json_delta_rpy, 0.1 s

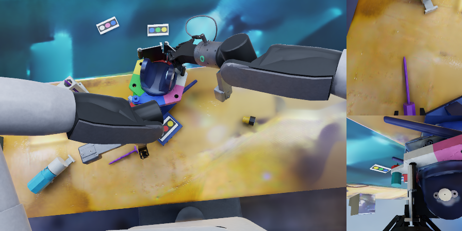R 509 -4 176, 50 54 -68, -64 75 13, 3. L 276 127 37, -6 19 -98, 95 31 0, 40. Camera 151 -13 854, 25 3 -97, -9 -99 -6

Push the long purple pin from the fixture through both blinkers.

{"right": {"grip": 0.00}, "left": {"position": {"x": -0.6, "y": 0.3, "z": -1.4}, "grip": 0.55}}
